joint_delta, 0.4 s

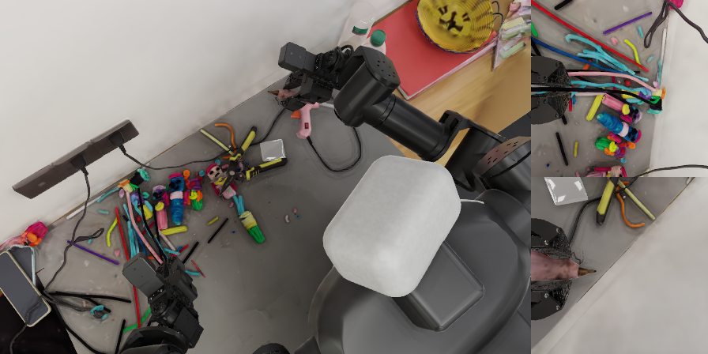R joints -13 -18 20 -111 29 74 57, 469 -173 44, 38 32 -87, 65 -76 0, 31. L joints 37 53 16 -136 89 47 40, 319 286 81, 53 -13 -84, -5 -99 12, 4. Camera 139 155 1285, 16 -13 -98, -63 -78 0

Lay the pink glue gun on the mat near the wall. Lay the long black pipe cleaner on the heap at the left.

R500501499500498500500469 L523524519534465481426496
